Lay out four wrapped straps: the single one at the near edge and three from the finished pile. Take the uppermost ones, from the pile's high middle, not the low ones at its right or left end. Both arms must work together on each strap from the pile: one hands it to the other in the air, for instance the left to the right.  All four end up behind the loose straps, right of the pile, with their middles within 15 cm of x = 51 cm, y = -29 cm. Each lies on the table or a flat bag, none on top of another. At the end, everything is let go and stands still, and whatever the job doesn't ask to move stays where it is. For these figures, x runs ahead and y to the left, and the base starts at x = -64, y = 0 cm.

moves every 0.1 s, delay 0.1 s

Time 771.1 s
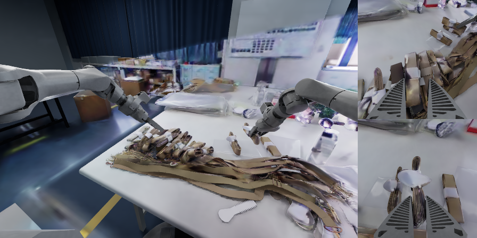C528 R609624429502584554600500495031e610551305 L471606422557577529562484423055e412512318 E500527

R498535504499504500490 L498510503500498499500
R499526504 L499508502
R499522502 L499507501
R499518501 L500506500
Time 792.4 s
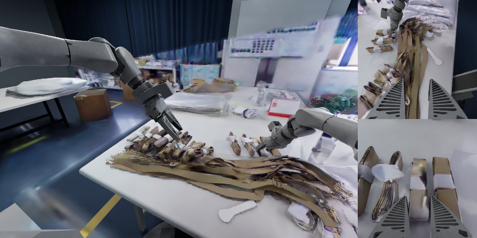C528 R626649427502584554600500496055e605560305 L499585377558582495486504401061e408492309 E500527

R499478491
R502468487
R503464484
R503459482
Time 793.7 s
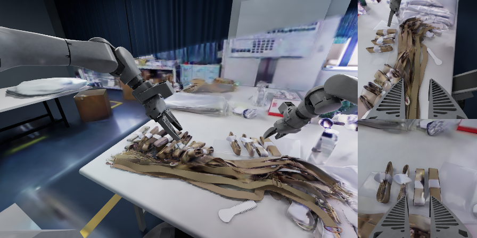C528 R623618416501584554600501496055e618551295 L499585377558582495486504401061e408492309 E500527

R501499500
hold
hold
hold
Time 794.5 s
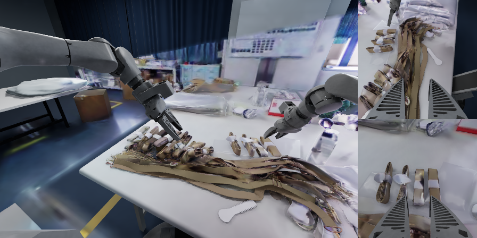C528 R624617416502584554600500496055e619550295 L499585377558582495486504401061e408492309 E500527

hold
hold
hold
hold
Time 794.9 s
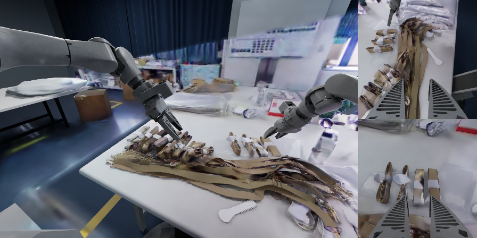C528 R624617416502584554600500496055e619550295 L499585377558582495486504401061e408492309 E500527

hold
hold
hold
hold
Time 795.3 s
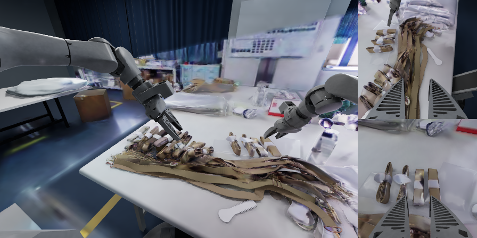C528 R624617416502584554600500496055e619550295 L499585377558582495486504401061e408492309 E500527

done
